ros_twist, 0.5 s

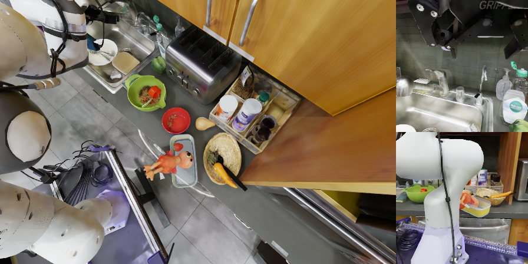R 430 635 300, 65 43 -62, 55 -83 0, 86. Camera 365 -107 806, 17 23 -96, 83 -56 1

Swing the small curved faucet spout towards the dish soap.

finished: true
